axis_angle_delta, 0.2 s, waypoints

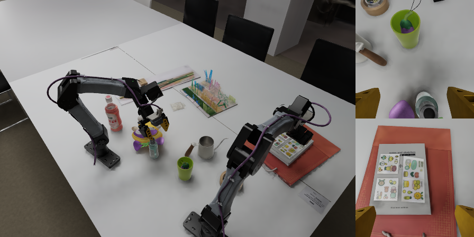R 520 -393 196, 64 -16 -75, -25 -97 0, 83. L 168 80 169, -11 -68 -73, -98 20 -4, 69. Camera -357 -445 956, 57 45 -69, 62 -78 0

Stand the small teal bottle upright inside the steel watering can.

right position: 0.0 0.0 0.0; gripper: 8.3
left position: -0.5 2.8 0.2; rotation: 1.00 -0.05 0.01 6.5
